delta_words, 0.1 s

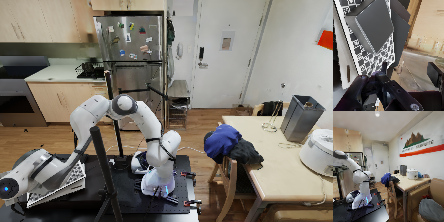R -626 734 556, -30 66 69, -30 -75 59, 68. Camera 1017, 0 54 84, 100 0 0

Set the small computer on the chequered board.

R right 5 down 11 tipnear 1 cw 1 tipright 3 close 1
